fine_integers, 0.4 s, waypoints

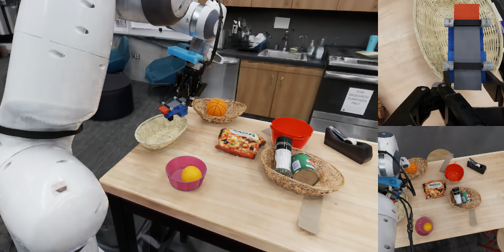R 571 137 138, -34 17 -92, 23 97 9, 48. Camera -99 -320 482, 73 47 -49, 55 -84 2
57115,13680,13815,-2903,-27516,-1868,4808

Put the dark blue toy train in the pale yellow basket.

53669,16674,11274,-442,-26326,-198,781
